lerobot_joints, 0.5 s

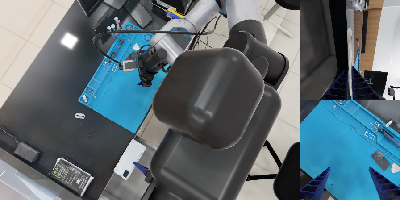R joints -39 -64 59 -132 -38 64 -51, 309 -135 86, 36 30 -89, 64 -77 0, 88. L joints 12 39 -87 -84 -99 87 -136, 124 203 22, 97 0 -25, 25 0 97, 9. Camera 117 88 1089, 9 -15 -99, -87 -50 0
{"right_j1.pos": -39.1, "right_j2.pos": -63.8, "right_j3.pos": 59.4, "right_j4.pos": -131.9, "right_j5.pos": -38.0, "right_j6.pos": 63.9, "right_j7.pos": -51.3, "right_grip.pos": 85, "left_j1.pos": 12.5, "left_j2.pos": 39.4, "left_j3.pos": -86.6, "left_j4.pos": -83.9, "left_j5.pos": -99.1, "left_j6.pos": 87.0, "left_j7.pos": -135.8, "left_grip.pos": 9}

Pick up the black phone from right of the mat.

{"right_j1.pos": -33.0, "right_j2.pos": -71.4, "right_j3.pos": 53.7, "right_j4.pos": -129.6, "right_j5.pos": -36.5, "right_j6.pos": 58.5, "right_j7.pos": -43.1, "right_grip.pos": 85, "left_j1.pos": 13.2, "left_j2.pos": 43.1, "left_j3.pos": -86.7, "left_j4.pos": -90.4, "left_j5.pos": -93.6, "left_j6.pos": 81.4, "left_j7.pos": -133.0, "left_grip.pos": 0}
